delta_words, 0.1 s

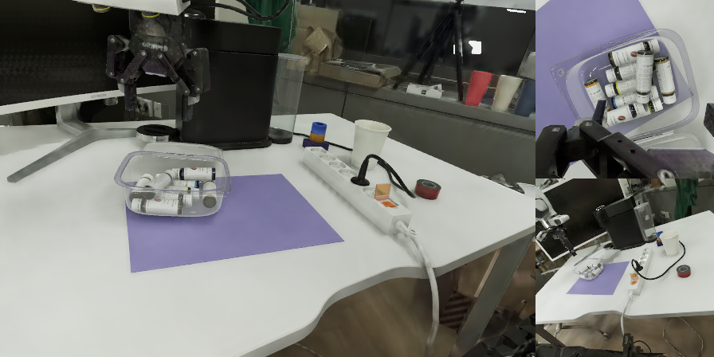R -149 157 520, 0 100 0, -97 0 23, 89. Camera 316, 5 42 91, 99 -12 0

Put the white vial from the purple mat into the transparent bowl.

R down 1 tipaway 0
